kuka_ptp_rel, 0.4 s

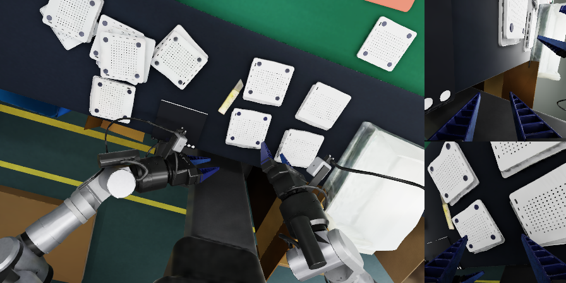R joints -8 -39 45 -134 -20 79 -5, 222 -77 61, 31 27 -91, -37 -85 -38, 87. L joints 14 48 -45 -101 115 29 117, 99 53 9, 18 -85 -50, 10 -49 87, 48. Camera 543 210 751, -45 -16 -88, 33 -95 1

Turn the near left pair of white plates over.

R: PTP_REL {A1 -28.44, A2 15.13, A3 3.65, A4 24.98, A5 -16.05, A6 17.43, A7 -12.90}
R: GRIP(88.1)
